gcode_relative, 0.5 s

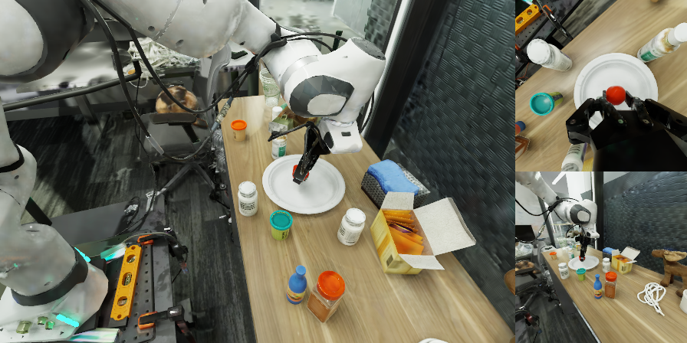R 583 101 48, -19 16 -97, 70 72 -1, 40. Camera 341 -361 549, 19 69 -69, 97 -26 0

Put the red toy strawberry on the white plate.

G91 G1 X-0.4 Y-0.5 Z-8.1 A0.0 B0.0 C0.0 S0.3
